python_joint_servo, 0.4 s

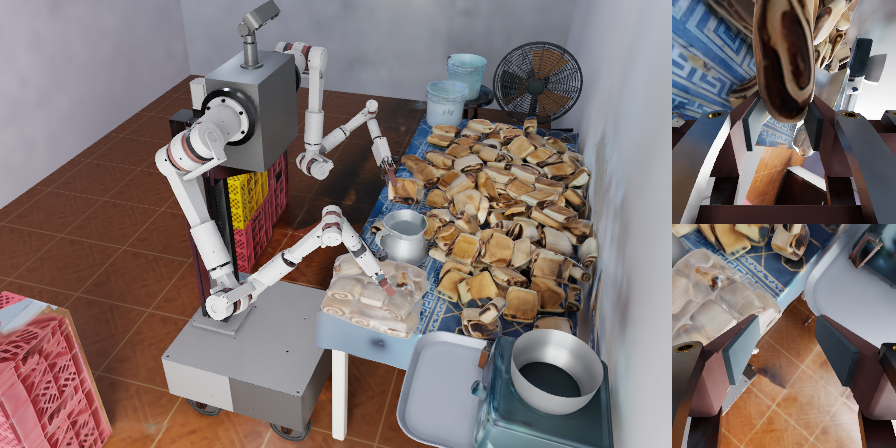R joints 125 -69 -90 -102 42 110 -24, 561 -303 272, 38 32 -87, 64 -77 0, 50. L joints -89 -100 36 -119 -55 117 -7, 404 416 157, 50 -65 -58, 35 -46 82, 31. Torso joints 630. Base. Head 0 52. Camera 826 -1518 1324, -26 78 -56, 95 32 0
right.servo_j([2.182, -1.207, -1.568, -1.789, 0.738, 1.920, -0.416])
right.gripper.move(0.050)
left.servo_j([-1.554, -1.745, 0.634, -2.083, -0.952, 2.036, -0.127])
left.gripper.move(0.031)
torso.move(0.630)
base.move(0.000, 0.000, 0.000)
head.move(0.000, 0.909)

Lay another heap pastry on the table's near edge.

right.gripper.move(0.051)
left.servo_j([-1.547, -1.745, 0.624, -2.066, -0.957, 2.019, -0.109])
left.gripper.move(0.028)
head.move(0.000, 0.906)
